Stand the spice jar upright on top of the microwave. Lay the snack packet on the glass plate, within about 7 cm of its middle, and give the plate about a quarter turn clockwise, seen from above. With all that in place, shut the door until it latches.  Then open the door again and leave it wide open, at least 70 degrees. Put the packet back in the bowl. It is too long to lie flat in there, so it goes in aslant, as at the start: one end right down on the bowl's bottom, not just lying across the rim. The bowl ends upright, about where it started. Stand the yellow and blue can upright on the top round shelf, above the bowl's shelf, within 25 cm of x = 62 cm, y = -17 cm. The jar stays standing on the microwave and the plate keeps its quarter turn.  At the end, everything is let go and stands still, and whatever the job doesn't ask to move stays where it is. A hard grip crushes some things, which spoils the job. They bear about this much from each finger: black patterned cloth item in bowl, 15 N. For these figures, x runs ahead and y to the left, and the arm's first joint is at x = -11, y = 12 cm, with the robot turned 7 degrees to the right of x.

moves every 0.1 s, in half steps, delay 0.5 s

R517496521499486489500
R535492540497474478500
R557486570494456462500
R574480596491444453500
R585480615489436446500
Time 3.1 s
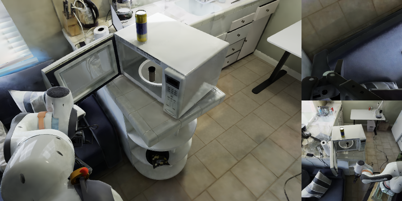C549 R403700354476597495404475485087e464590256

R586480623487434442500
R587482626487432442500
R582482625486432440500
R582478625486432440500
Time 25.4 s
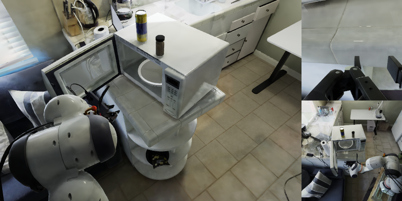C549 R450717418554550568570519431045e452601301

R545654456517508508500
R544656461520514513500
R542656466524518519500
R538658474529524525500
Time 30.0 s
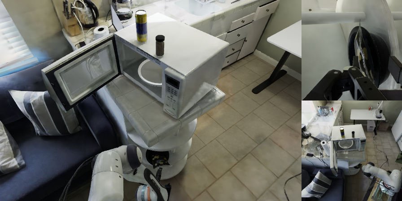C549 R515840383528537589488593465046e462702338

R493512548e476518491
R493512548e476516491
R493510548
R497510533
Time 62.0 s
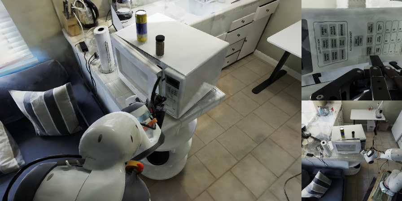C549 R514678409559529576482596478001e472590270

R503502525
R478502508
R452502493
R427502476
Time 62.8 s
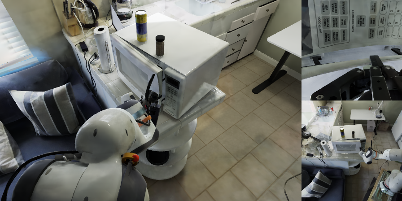C549 R510678412560528575483596478001e471590272

R345500455501488498500
R346500466501488498500
R346500473500490497500
R332498480500490497500
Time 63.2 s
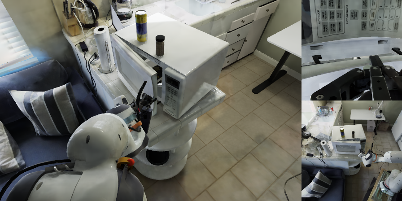C549 R502678406563527573483596479001e470590267

R320498486501490498500
R316498498501490498500
R317498506501492498500
R348496518
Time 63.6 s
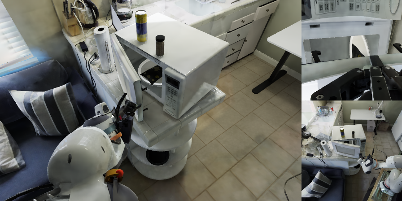C549 R483678397562527573483596479001e469590259

R375496527
R387496534
R388496536
R387496544
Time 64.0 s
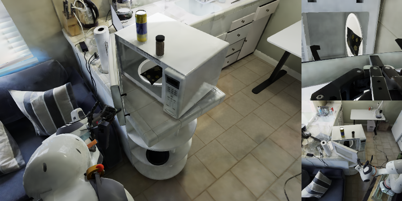C549 R459678391559528576483596478001e467590259

R386496548504504498500
R373496558505504497500
R359496567505504497500
R364496573504504498500
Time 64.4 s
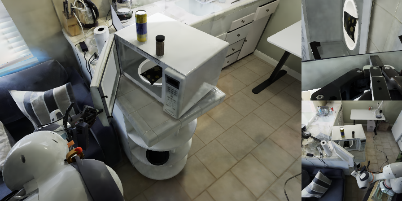C549 R439678391558528576483596477001e461590265

R374496577504504498500
R382496583504506498500
R388494588504506498500
R392494593504508498500
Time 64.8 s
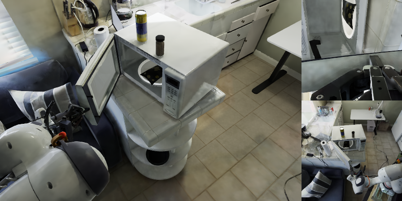C549 R422678394558528577484596477001e454591274

R398494595504508498500
R431494578504508498500
R463494557504508498500
R492494539504508498500
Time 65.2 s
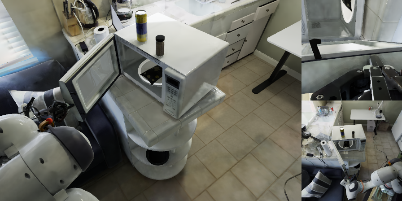C549 R401679402556528578484596477001e442597286

R508494529504508498500
R514494524504508498500
R516494522504508498500
R517494521504506498500
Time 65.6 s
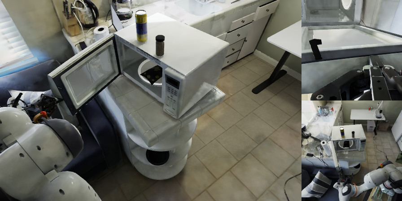C549 R387679410557528577484596476001e435603294

R517494521504506498500
R517494521504506498500
R517494521504506498500
R502496497504506498500
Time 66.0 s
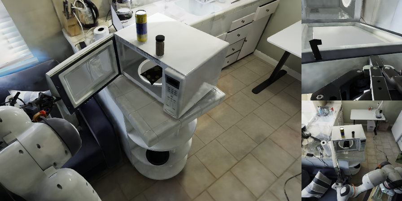C549 R386679411557528577484596476001e433604296

R489496471504506498500
R497498442504506498500
R506500418503504500500
R552500408502502497500
R596496407501500496500
R638496453488492480514
R662496500472482465506
R671504550457474451509
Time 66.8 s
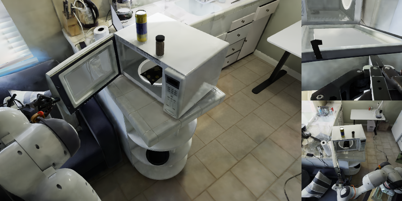C549 R385679406559528576485596476001e433603294

R670504585449466442500
R660508600445464437511
R649510602443462433507
R641512603442460432511
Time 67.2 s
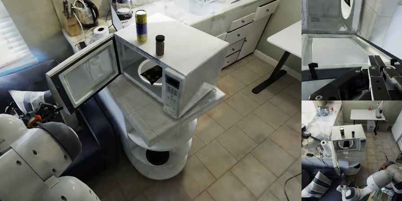C549 R395681397560528575492595471008e438599289

R635514603442460432506
R635514603442460432510
R634514608442460432506
R631514615444464436512
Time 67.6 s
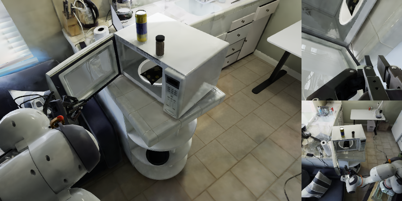C549 R423683411558532574527578444020e449595286

R627518623447468438506
R626522632457480451507
R622528639467490461500
R620530645479504476500
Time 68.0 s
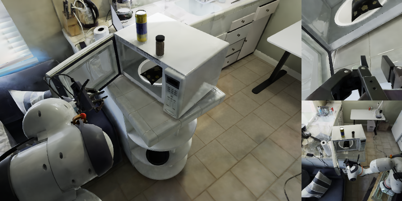C549 R445685424557537574560543432032e454595290

R618534648488514486500
R602536639494520495500
R590534629498520499500
R556528594502514501500
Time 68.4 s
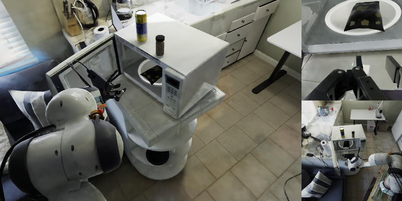C549 R463686437559540570573510433039e457598296

R531520565503508500500
R512514537
R504508521
R505506514
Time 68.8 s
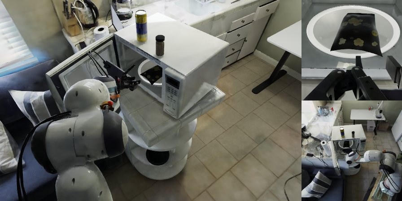C549 R481688453567540563569498428040e458605310

R505506509
R507508508
R506508505
R505506504
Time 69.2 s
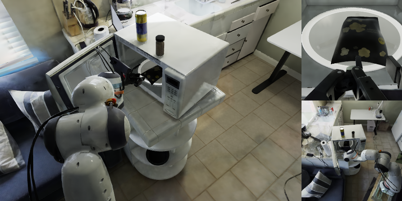C549 R486690461569539561566498425040e458612318

R503502502
hold
hold
hold
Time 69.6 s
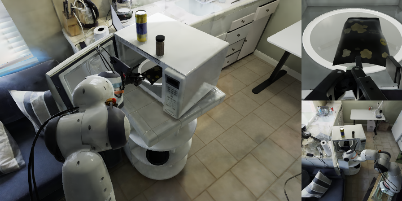C549 R486690463570539560566499425040e457613319

hold
hold
hold
hold
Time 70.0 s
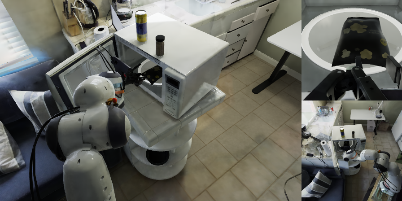C549 R487691463570539560565499424040e458614320

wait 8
R524502519
R549502541
R575504566
R589512590
R595520605497498500500
R594524614
